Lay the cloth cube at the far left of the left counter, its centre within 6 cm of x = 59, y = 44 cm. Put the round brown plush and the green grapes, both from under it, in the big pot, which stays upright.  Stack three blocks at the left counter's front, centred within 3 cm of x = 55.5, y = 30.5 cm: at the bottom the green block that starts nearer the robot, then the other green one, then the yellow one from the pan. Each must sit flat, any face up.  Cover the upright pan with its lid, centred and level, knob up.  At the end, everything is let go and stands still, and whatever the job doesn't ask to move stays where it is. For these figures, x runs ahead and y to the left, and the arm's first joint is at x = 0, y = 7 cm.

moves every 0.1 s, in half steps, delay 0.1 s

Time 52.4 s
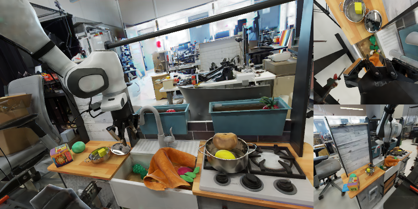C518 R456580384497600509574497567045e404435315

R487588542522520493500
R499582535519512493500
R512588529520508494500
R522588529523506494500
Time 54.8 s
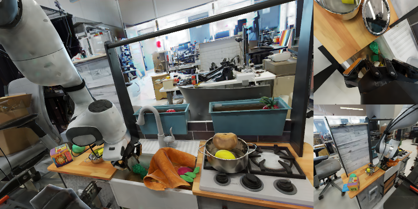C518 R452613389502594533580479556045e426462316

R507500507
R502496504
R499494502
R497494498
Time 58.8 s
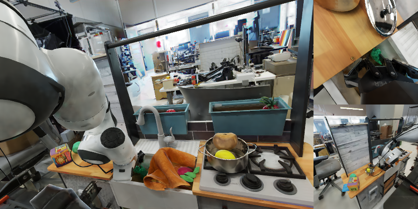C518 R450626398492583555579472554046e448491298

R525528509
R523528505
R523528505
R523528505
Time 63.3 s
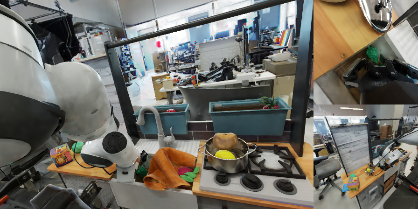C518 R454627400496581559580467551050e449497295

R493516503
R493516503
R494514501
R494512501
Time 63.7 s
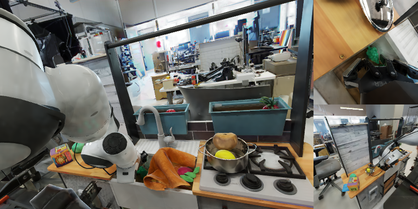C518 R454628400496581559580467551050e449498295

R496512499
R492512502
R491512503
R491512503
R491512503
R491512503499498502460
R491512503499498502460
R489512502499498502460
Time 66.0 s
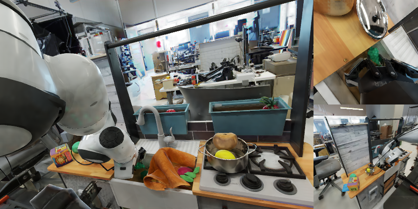C518 R453621401496581559579467551039e450493295

R492390442467500500490
R500500500500500500490
R500500500
R506498502
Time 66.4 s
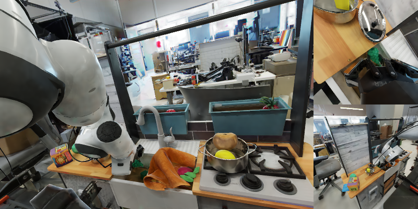C518 R451619400495582558579468552039e451489296

R506502494
R505500492
R504496493
R506492494
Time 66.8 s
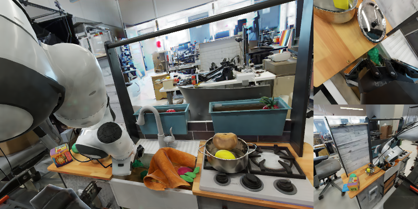C518 R451620401495581558579468552039e451490296

R506490494
R506492494
R504494493
R501496491
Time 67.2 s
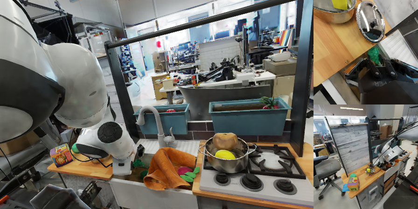C518 R452619401495581558579467552039e451490295

R495498492
R493498493
R493498496
R497498498
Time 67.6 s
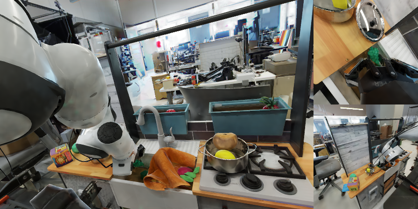C518 R452619400496581559579467551039e452490294

hold
hold
hold
R507496490
R509492479
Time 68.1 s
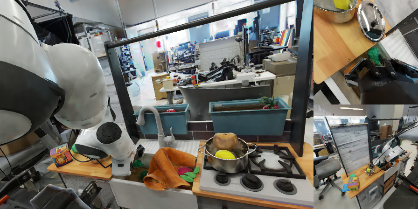C518 R452619400496581558579467551039e452490294

R513486465
R515480455
R513460454494498501490
R512440456490498501490e513402499
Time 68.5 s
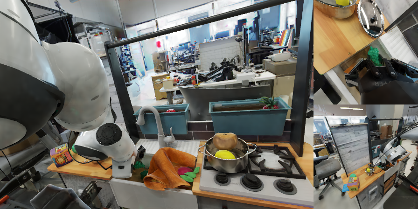C518 R454618396496581558580467551039e454489291

R508418462481498500490
R504402464474498500490
R500406474471498500490
R501408484469500499490
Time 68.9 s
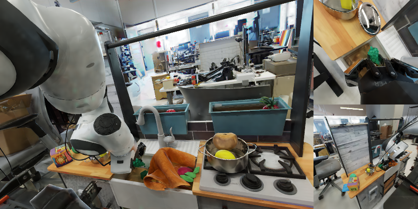C518 R456610390496584553579470554039e454476292

R502416494472502499490
R499424497474502500490
R498426499474504500490
R496428499474504500490e340394572
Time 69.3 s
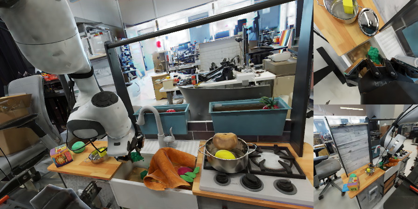C518 R457601388497591542578476559039e440456304

R493424500472504499490
R487420506471504500490
R487414506468504501490
R489412502467504500490
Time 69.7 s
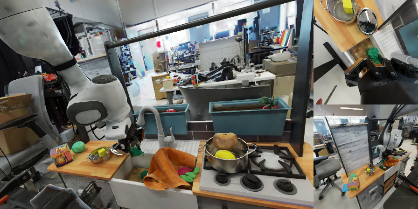C518 R459593387498596528578483561038e420444313

R500408493464502500490
R510406488462500499490
R532408480467498500490
R549412480472496499490
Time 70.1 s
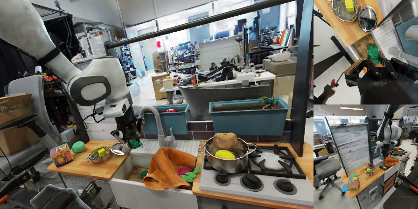C518 R461582384500600510578494563038e407438315

R561428480484492499490
R566442483493488500490
R561454487497486501490
R560460489501484503490
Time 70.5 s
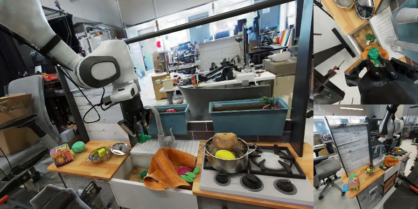C518 R473574377503600501577497564038e406434313

R563462488501482503490
R566462491502482504490
R541466503502484504490
R542466506502484504490
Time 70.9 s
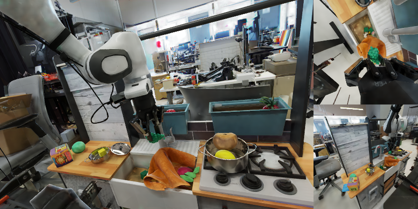C518 R486572370504600500574497568038e412434311

R544466505503482502490
R557464501503480502490
R541468507503484502490
R547468505502484504490
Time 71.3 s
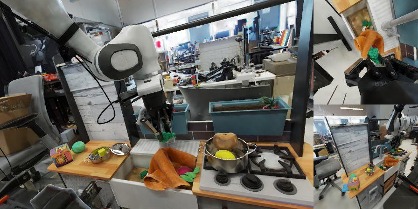C518 R495570366505600501570496571038e416434309

R552468505502482504490
R561468502503480502490
R546472511503484502490
R551476510503484502490
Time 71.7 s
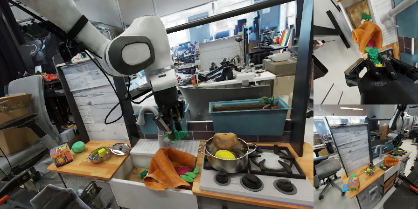C518 R505567361506600501566495575038e421434307

R556480510503482502490
R567482508503480502490
R550486516503484502490
R555490514503484502490
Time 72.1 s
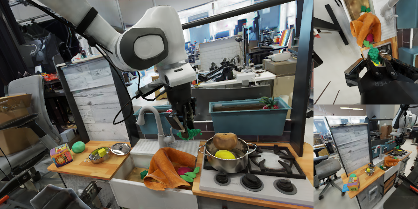C518 R515565356506600502563494578038e426435305

R559492515502482501490
R571494513502480501490
R555494519502484501490
R560496518503484502490
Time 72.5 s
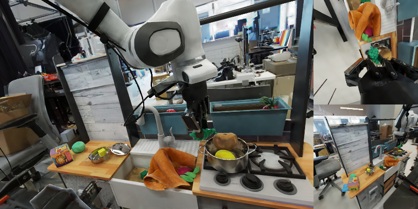C518 R525565351507600502559494580038e431437303

R562496519503482502490
R563496520503482502490
R558496521503482502490
R550496526503484502490
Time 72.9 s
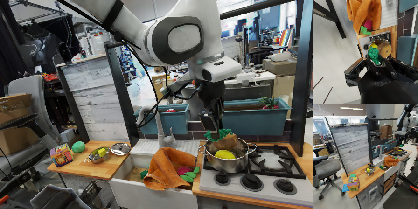C518 R535565347508600503556493583038e436441301

R540496531503484502490
R530496534502486501490
R525496535502486501490
R519496536502488501490
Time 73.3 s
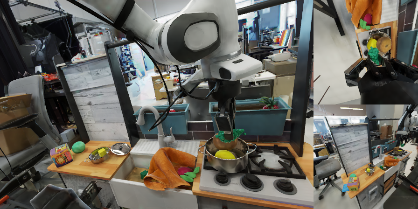C518 R542565345508600504553493585038e441444299

R516496537503488502490
R515494536503488502490
R513494535502488504490
R513494535502490504490
